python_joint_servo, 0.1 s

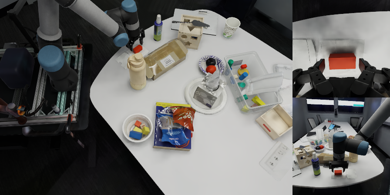R joints -164 -70 129 -152 -97 -114, 417 228 43, 10 -10 -99, 77 64 1, 70. Camera 421 -687 1116, 3 46 -89, 100 -6 0
arm.servo_j([-2.858, -1.227, 2.245, -2.649, -1.699, -1.988])
arm.gripper.move(0.070)

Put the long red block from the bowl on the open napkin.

arm.servo_j([-2.857, -1.232, 2.244, -2.643, -1.699, -1.987])
arm.gripper.move(0.071)
